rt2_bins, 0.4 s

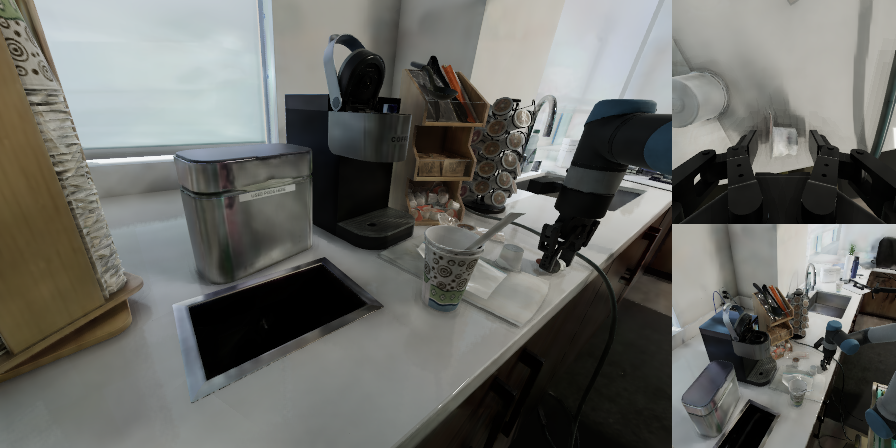R 398 -166 25, 0 0 -100, -25 -97 0, 50. Camera 279 493 305, 74 -54 -40, -58 -81 3

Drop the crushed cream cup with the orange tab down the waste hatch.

0 128 128 128 128 128 129 185
